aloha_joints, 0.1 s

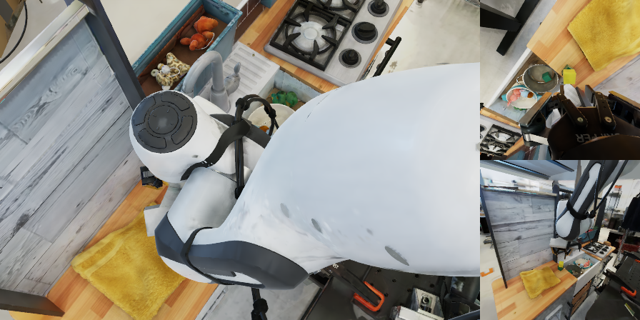R joints 33 54 -16 -104 15 161 52, 624 155 210, 12 -9 -99, 68 73 2, 50. Camera 401 295 948, 22 -28 -93, -79 -61 0
[0.569, 0.950, -0.286, -1.810, 0.269, 2.804, 0.902, 0.55]

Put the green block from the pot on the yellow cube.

[0.473, 0.853, -0.233, -1.995, 0.255, 2.942, 0.687, 0.49]
